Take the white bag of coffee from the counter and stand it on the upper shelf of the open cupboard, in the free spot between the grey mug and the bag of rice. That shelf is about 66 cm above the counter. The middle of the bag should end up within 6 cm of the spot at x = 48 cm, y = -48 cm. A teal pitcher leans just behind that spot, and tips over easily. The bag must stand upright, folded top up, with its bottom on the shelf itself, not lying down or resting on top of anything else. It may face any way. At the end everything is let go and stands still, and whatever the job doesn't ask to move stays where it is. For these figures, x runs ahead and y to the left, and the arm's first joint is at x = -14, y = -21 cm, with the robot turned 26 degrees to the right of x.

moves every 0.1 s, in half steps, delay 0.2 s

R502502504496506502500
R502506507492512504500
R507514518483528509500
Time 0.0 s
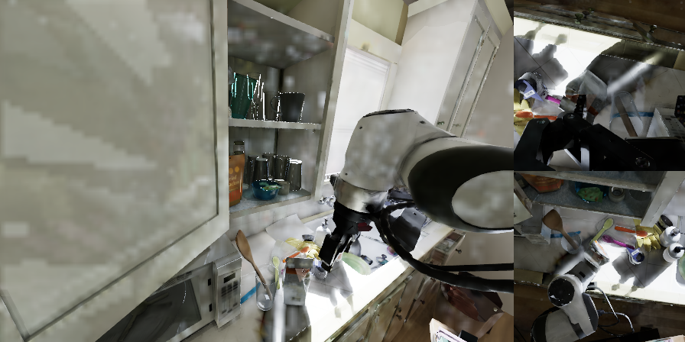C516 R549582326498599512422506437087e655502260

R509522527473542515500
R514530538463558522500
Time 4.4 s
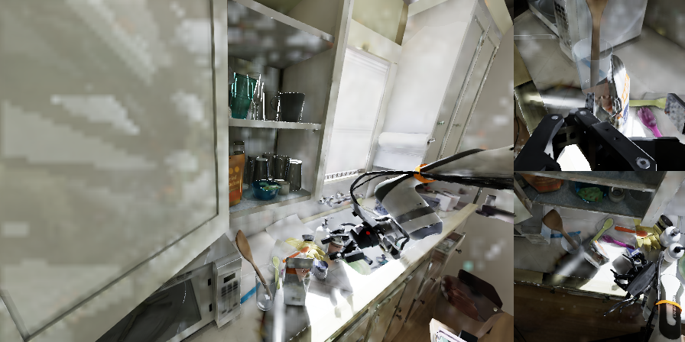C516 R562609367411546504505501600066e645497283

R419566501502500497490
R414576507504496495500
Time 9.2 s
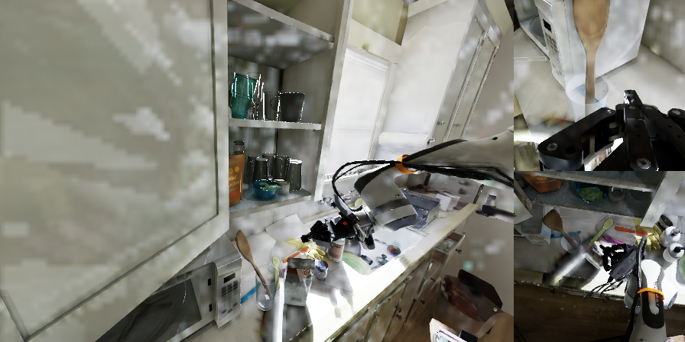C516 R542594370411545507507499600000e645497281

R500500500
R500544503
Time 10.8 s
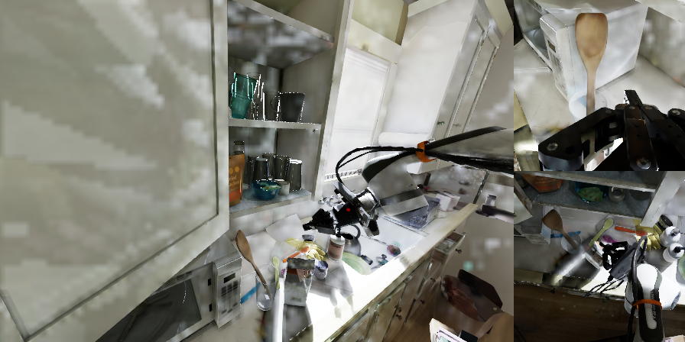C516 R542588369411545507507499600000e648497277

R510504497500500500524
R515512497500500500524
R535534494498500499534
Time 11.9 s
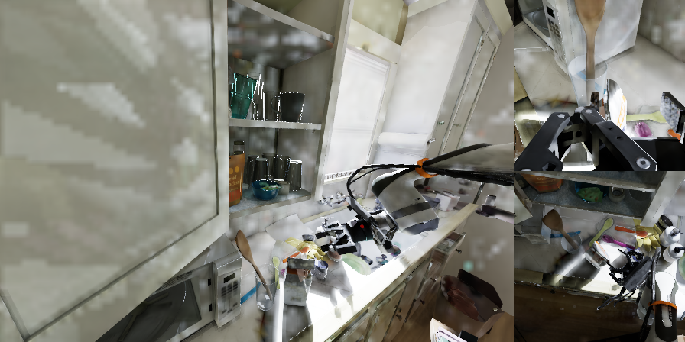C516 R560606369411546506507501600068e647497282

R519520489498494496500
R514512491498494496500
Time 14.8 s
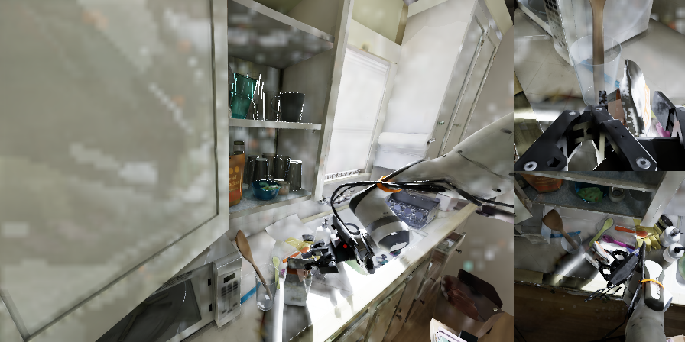C516 R545622366412547505508504600050e630498296

R494504508507504500500
R494506508506502499500
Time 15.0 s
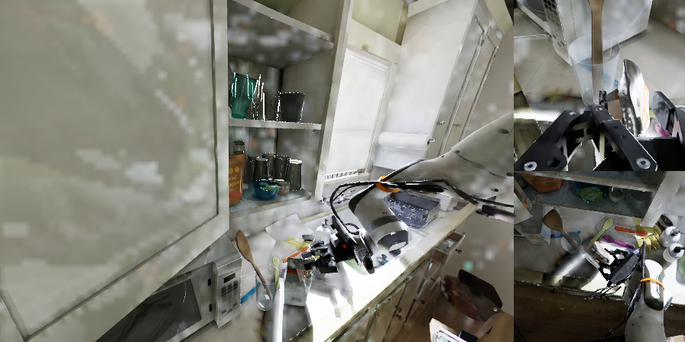C516 R545622366412547506508504600050e630498297

R496506505
R498506506
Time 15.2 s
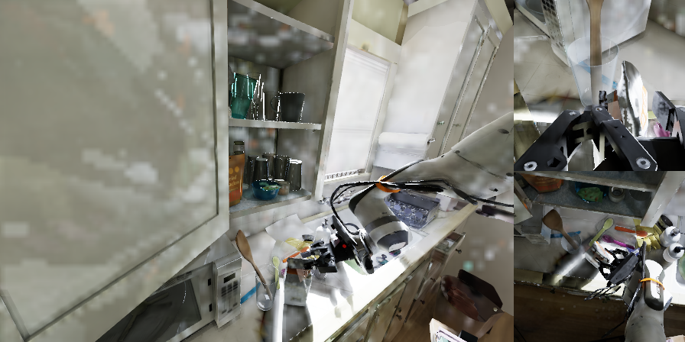C516 R544622366412547506509503600050e630498297

R501504506
R501502506
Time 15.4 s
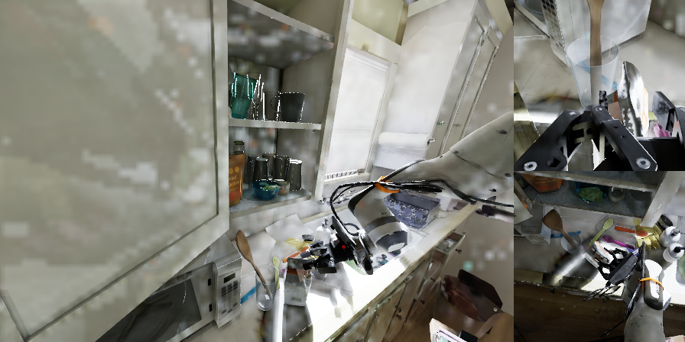C516 R544623367412547507509501600050e629498297

R502500504
hold
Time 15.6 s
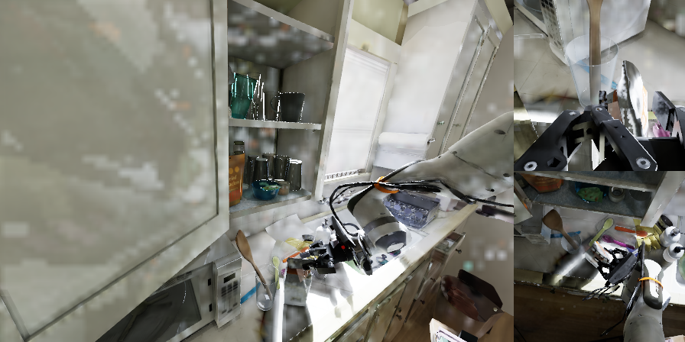C516 R544623367412547507509501600050e629498297

hold
hold
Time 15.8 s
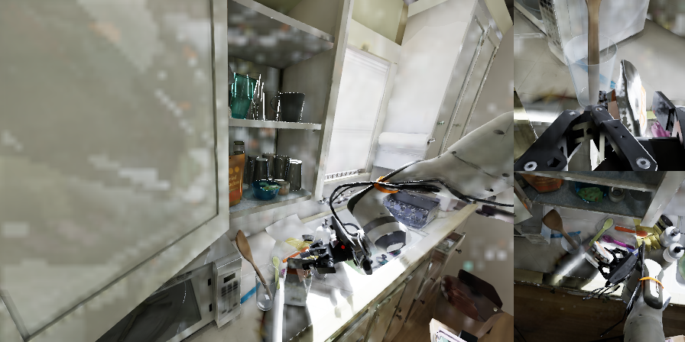C516 R544623367412547508509501600050e629498297

hold
hold
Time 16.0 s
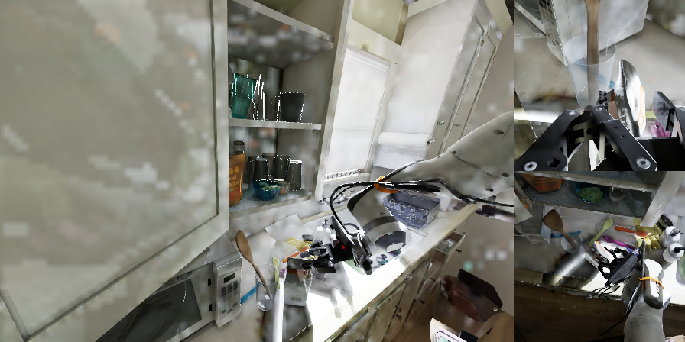C516 R544623367412547508509501600050e629498297

R501500498500500500460
R501500498500500500460
R501500498500500500460
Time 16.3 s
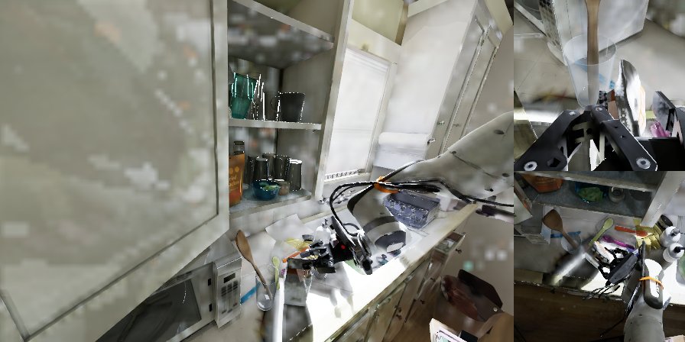C516 R544623367412547508509501600048e629498297

R501500498500500500462
R501500498500500500472
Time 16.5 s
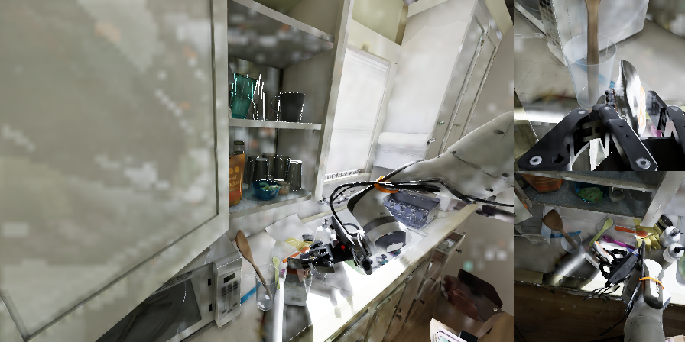C516 R544623367412547508509501600028e629498297

R501500498500500500479
R501500498500500500480
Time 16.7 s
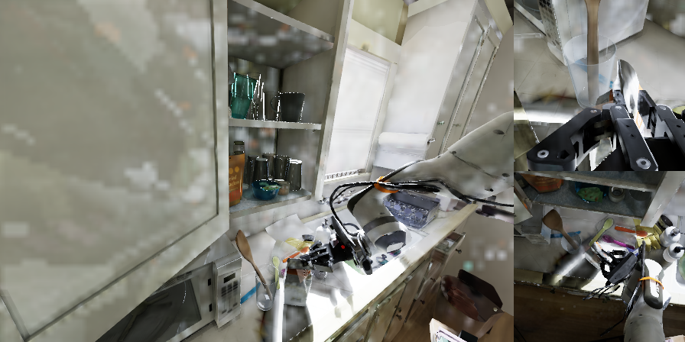C516 R544623367412547508509501600019e629498297

R501500498500500500481
R501500498500500500481
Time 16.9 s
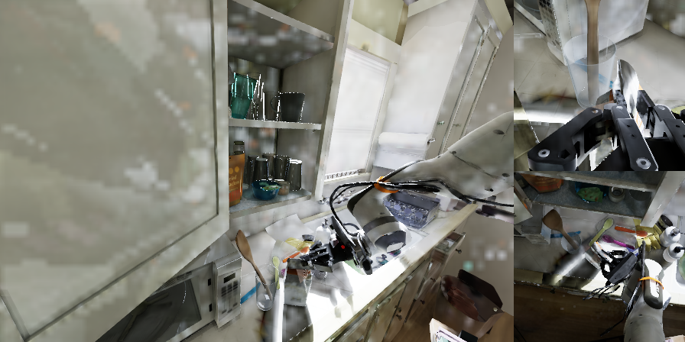C516 R544623367412547508509501600018e629498297

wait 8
R501488498
R501478498
R501442498
R500408497
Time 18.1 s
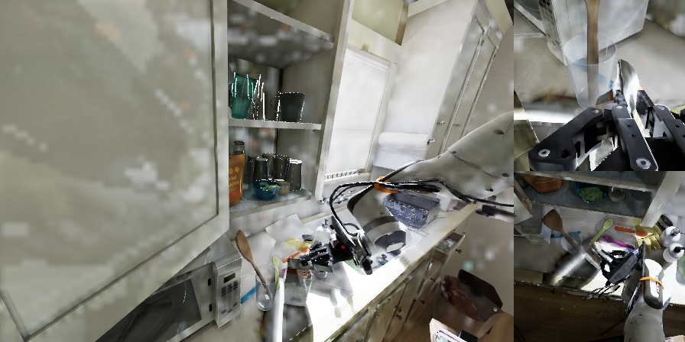C516 R545623368413548508510501600018e630498297

R496364495499502502490
R495330494
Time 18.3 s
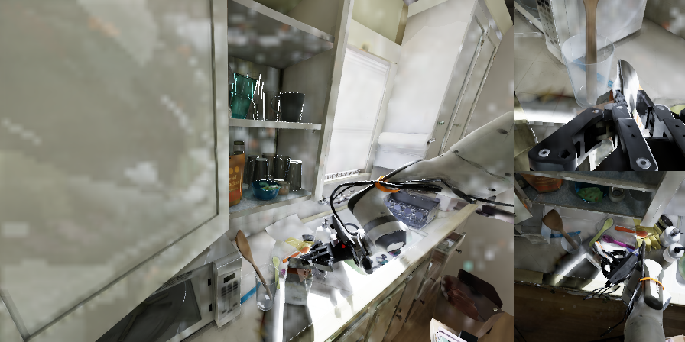C516 R545621368413549508510500600018e632497295

R496308489
R498300486499504504490
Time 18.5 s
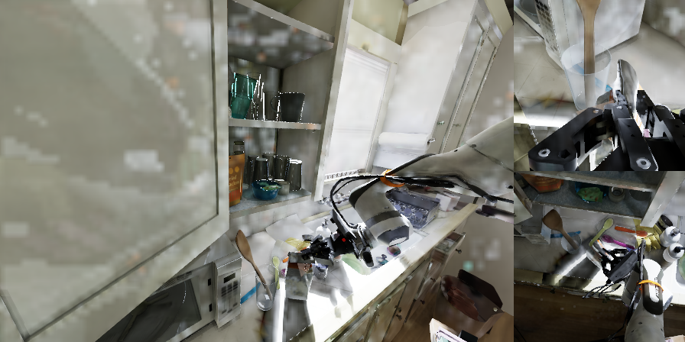C516 R544609369413549509510500599018e639497288

R501298486
R504300485
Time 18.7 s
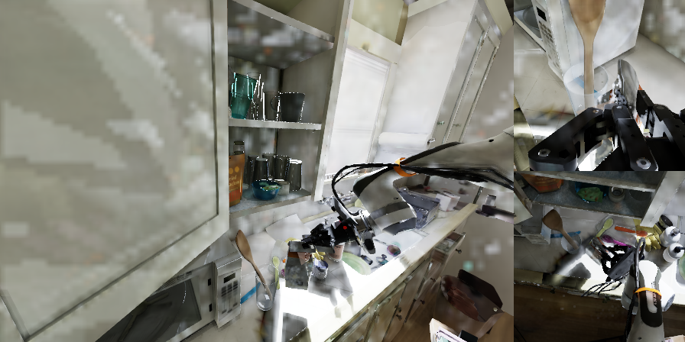C516 R543595369413548509511500599018e647497280

R503304490
R504304495
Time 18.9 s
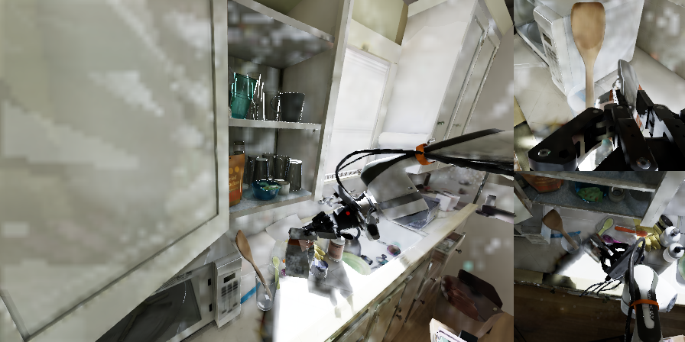C516 R543585368413548510511500599018e652498274

R498306499500504500490
R495308496497504500490
